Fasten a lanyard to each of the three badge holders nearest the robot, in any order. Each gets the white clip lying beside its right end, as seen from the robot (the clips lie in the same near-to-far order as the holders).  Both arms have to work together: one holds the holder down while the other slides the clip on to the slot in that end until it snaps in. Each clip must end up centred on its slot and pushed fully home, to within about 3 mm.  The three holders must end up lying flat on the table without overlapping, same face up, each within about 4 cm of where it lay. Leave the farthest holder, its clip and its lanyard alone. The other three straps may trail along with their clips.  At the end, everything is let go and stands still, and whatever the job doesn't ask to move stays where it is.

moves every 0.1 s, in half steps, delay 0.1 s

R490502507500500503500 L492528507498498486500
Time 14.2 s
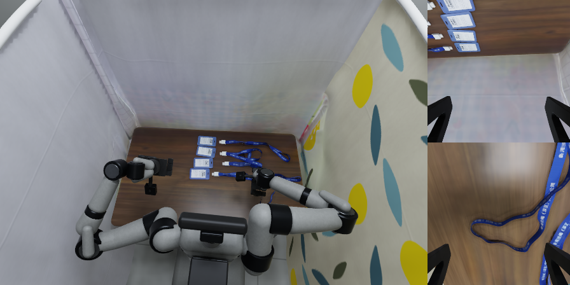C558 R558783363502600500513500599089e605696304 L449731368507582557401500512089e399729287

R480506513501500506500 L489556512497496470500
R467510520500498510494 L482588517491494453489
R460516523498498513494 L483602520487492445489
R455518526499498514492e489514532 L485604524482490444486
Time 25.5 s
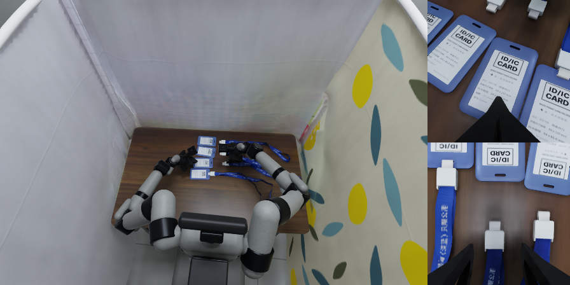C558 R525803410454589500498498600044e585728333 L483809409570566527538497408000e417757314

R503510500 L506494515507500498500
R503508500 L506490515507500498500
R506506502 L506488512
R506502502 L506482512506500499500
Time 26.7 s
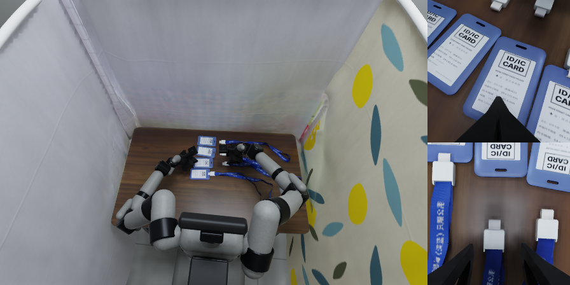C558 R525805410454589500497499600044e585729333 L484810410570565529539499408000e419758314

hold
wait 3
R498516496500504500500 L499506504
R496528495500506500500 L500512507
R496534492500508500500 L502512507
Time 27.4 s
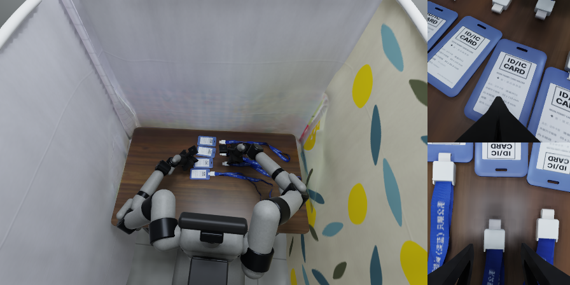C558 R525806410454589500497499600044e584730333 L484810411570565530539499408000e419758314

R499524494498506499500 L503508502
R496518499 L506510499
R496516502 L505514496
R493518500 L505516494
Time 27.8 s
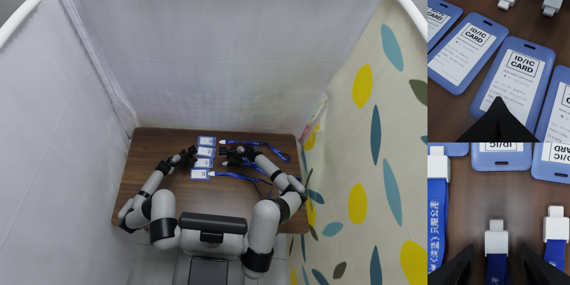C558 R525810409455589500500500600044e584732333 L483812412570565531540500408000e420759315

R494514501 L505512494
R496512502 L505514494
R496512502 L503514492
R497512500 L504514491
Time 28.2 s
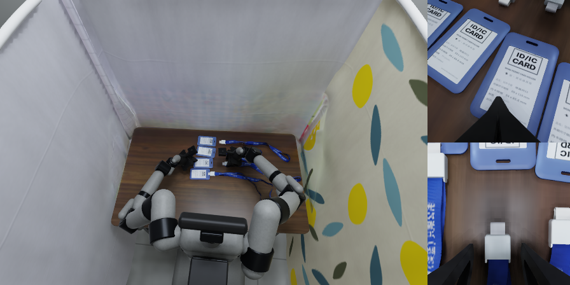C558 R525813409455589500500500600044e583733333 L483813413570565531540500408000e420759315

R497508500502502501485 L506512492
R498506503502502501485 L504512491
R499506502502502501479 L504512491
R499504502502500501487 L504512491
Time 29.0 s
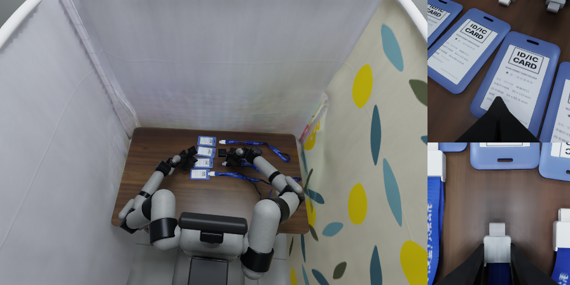C558 R524814409454589500500500600023e582734333 L483814413570564531540501408000e421759315

L502510491
L502510491
L500508493
L500508493
L499508494
L501506496
L499508494
L499508494
L499506494
L499506494
L499508494
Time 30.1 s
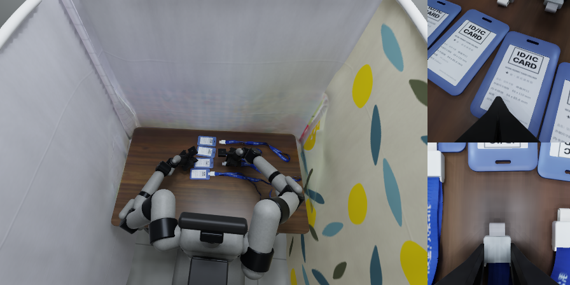C558 R524814409454589501501500600024e582734333 L483814413570564531539501408000e421759315

L501506496
L501506496
R497492500 L499508494
R496482502 L499508494
R478486503499500504490 L499508494
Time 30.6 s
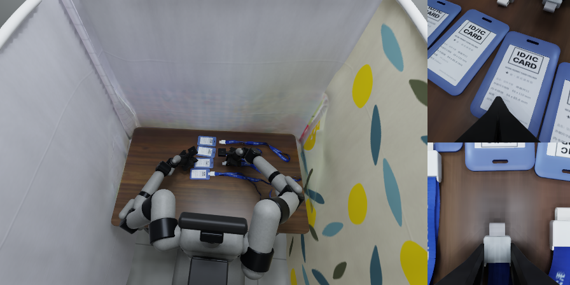C558 R524814409455589501501499600024e582734333 L483814413570564531539501408000e421759315

R458490506500498510490 L499508494
R448496503499498512490 L499508494
R446500502499498512490 L499506494
R451504498498498509490 L499508494
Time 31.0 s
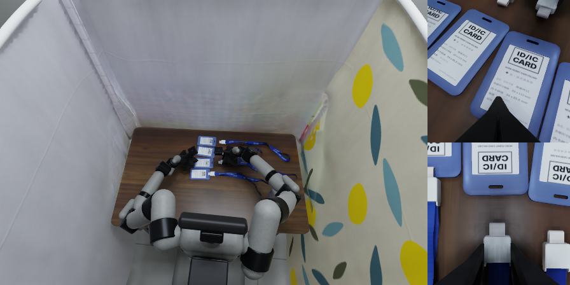C558 R518813411452588501501499600024e579735335 L483814413570564531539501408000e421759315

R458504499500498507490 L499508494
R476502499 L499508494
R481500498 L499508494
R477496500 L499508494
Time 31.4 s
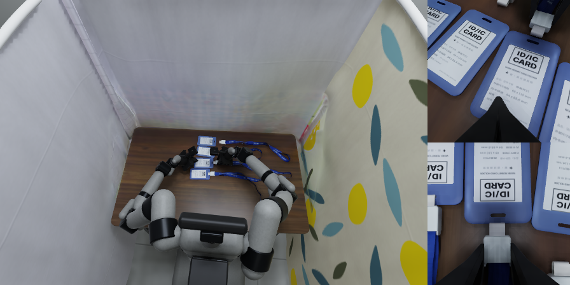C558 R511814410449586500500500600024e576738336 L484814413570564531539502408000e421759315

R480496500 L499508494
R477492500 L499508494
R477492500 L499508494
R476492499 L499508494
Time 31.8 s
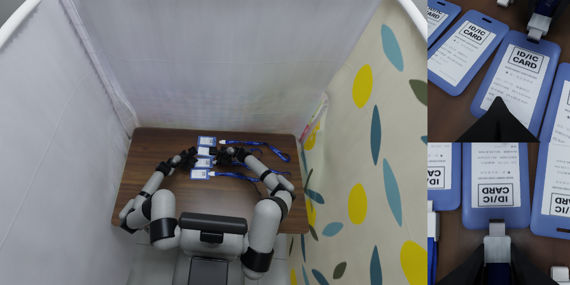C558 R510814411449586500501500600023e575738336 L484814413570564531539502408000e421759315

R480490500 L499508494
R482490501 L499508494
R484494501501498498490 L499508494
R488498499500498493490 L499508494
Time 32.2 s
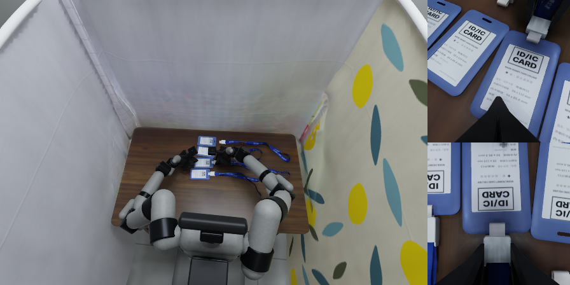C558 R509814411450586500502500600023e575738337 L484814413570564531539502408000e421759315

R491500498502498491490 L499508494
R491500498502498494490 L499508494
R490498500 L499508494
R492496501 L499508494
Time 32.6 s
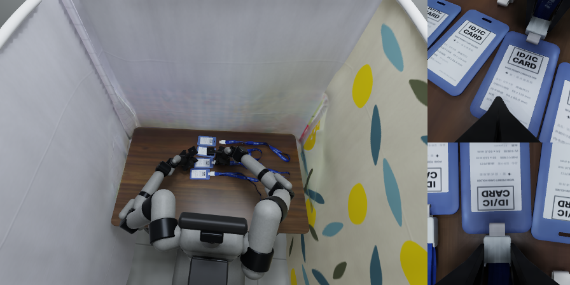C558 R509814411455589501501500600023e574737338 L484814413570564531539502408000e421759315

R492496501 L499508494
R491498498 L499508494
R491498498 L499508494
R491498498 L499508494
R493496500 L499508494
R493496500 L499508494
R493498500 L499508494
R494498498 L499506494
R494498498 L499508494
R494498501 L499508494
R494498501 L499508494
R494498498 L499508494
R494498498 L499506494
R494498498 L499508494
R496498499 L499506494
R496498499 L499506494
R497496500499498502518 L500496497
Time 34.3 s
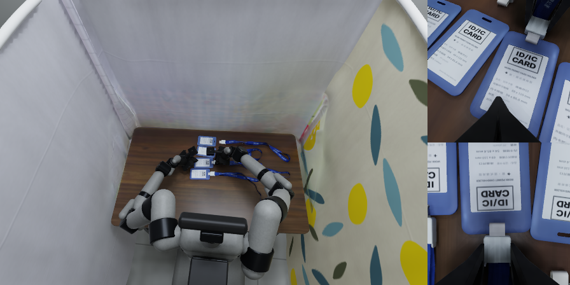C558 R509814411455589501502499600023e573737338 L484814413570564531539502408000e421759315

R500496500499498502518 L500486500
R501470498500498500513 L502458501
R513448500 L500434503
R547450533498504499500 L507440548502494497500
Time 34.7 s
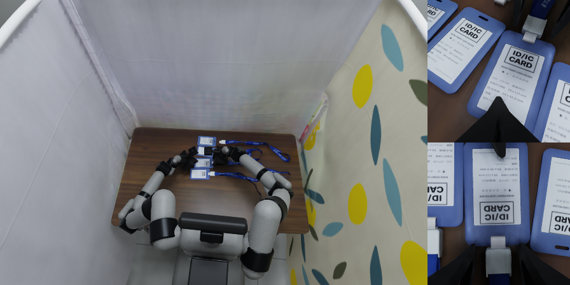C558 R505810410454589501499498600040e573736338 L484812411570566529540499408000e421759316

R585472564497506498500 L506460595506486499500
R600488573496508495505 L514468608504486498500
R585488564498504496505 L524460604507488498500
R545496539 L516472575507492498500
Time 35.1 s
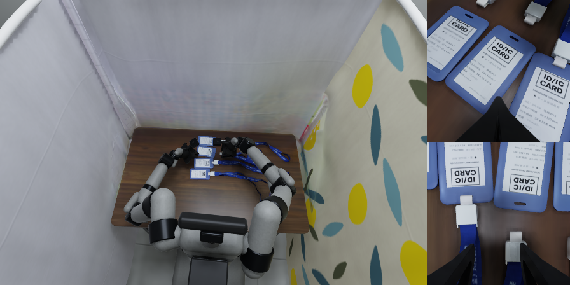C558 R519805421454589502502499600043e574731340 L485809424567566534547498412000e426759323

R526508519 L510484543507496498500
R513518502 L503492522
R512520497 L501492516
R515516496 L502484517
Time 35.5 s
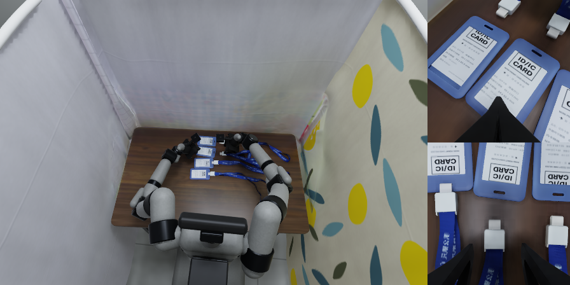C558 R521805426454589503502498600045e571731343 L486810430566565536549498413000e431759328

R517512498 L501484516
R517508498 L501482516
R517506498 L501480516
R515506496 L501480516
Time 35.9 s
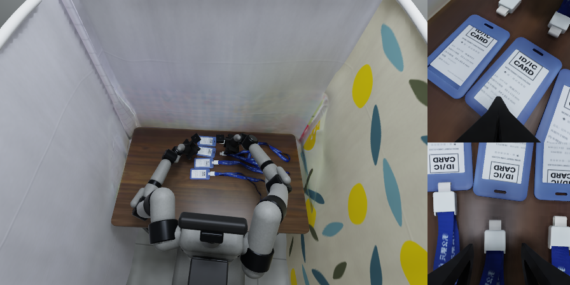C558 R521806426454589502502498600045e570731343 L487811430567565536549498413000e431759328

R515506496 L501480516
R517506498 L499478514
R514504498 L499482512
R508504499 L498488509
R507502498 L500492507
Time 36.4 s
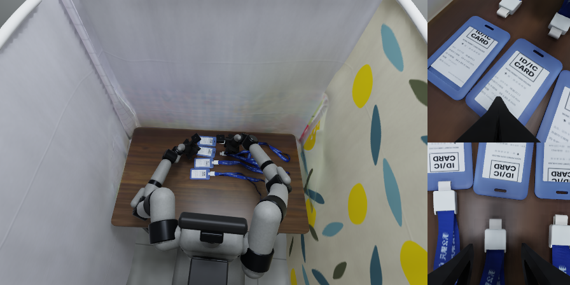C558 R522807426454589502502499600045e570731343 L487811430567565537549499413000e431759328

R506502499 L501492506
L499494504
L498496503
L499498502
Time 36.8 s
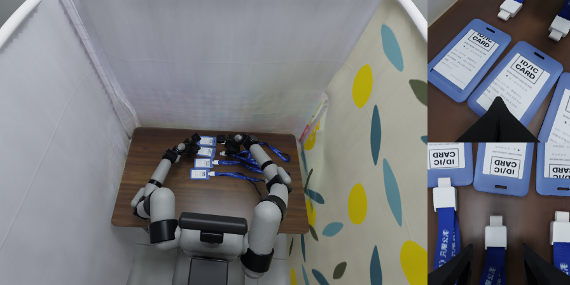C558 R523807426455589502502499600045e570732343 L487810431567565537549499413000e432759328

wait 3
R494512498500502500500 L502510501
R488520499500504500500 L505516504
R487522498 L505518504
R486516502 L500518500
R491514506 L501516498
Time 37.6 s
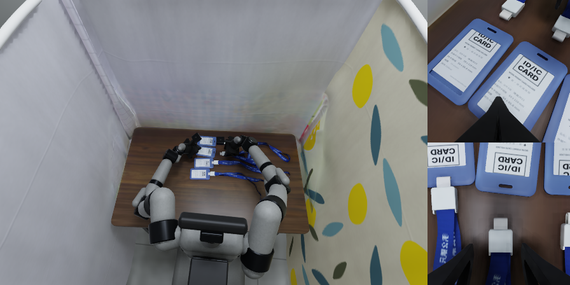C558 R522811425455589501503500600045e569733343 L488812432567564538549499413000e433759329

R494512505 L500516497
R492508501 L500514497
R492506504 L499514494
R494508505 L499516494
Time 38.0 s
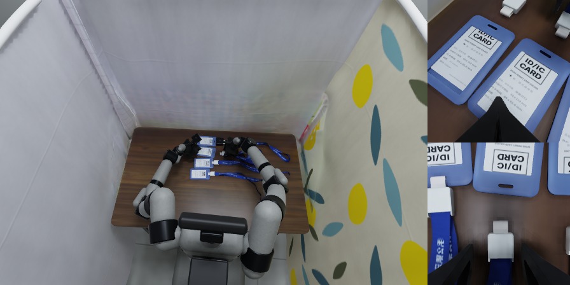C558 R521813425455589501504501600045e568734343 L488813432567564538549500413000e433760329

R495508504 L499516494
R495506504502502501484 L499514494
R496502505502502501484 L499514494
R496500505502500501479 L499512494
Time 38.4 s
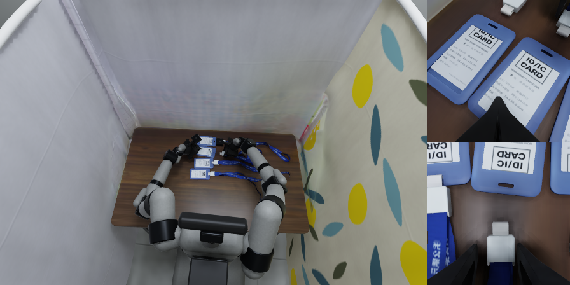C558 R521815425455589501504501600032e567735343 L487814432567564538549500413000e434760329

R496500505503500500488 L499512494
R496500502503500500492 L498512493
R496500502502500501492 L498512493
R496498505502500501492 L498512493
